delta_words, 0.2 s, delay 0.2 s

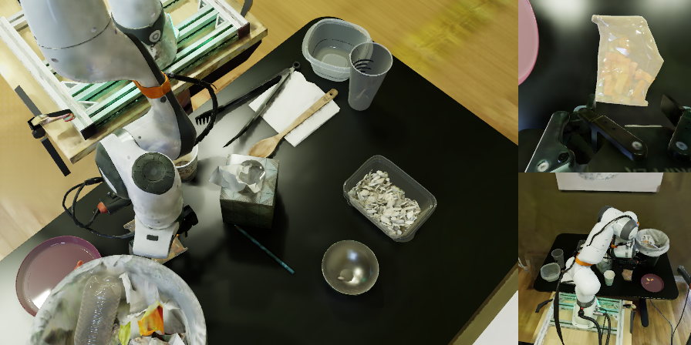R -201 1122 406, -9 100 0, 79 7 61, 88. Camera 1168, 0 89 46, 100 0 0

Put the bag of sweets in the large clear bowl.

R left 3 down 16 near 3 tipnear 1 cw 1 close 1
